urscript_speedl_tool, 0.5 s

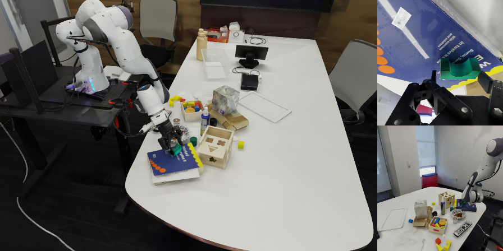R -56 882 905, 44 83 -35, 56 6 83, 76. Camera 955, 0 63 78, 100 0 0

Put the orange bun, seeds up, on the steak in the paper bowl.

speedl(in_tool([0.002, 0.000, 0.000, 0.00, 0.00, 0.00]), a=5)
rq_move(33)
